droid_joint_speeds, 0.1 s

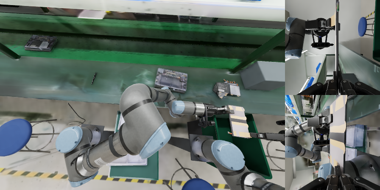R joints -149 -92 -119 -128 122 -80, 99 -531 218, 4 95 -31, 0 -32 -95, 1. L joints -147 -146 -86 51 57 90, 212 -458 203, 0 -100 -1, 0 1 -100, 6. Camera 59 36 752, 35 2 -93, 9 -100 1

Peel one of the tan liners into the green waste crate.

[0.05, 0.16, -0.01, -0.13, 0.05, 0.02, 1.00, 0.00, 0.00, 0.00, 0.00, 0.00, 0.00, 1.00]
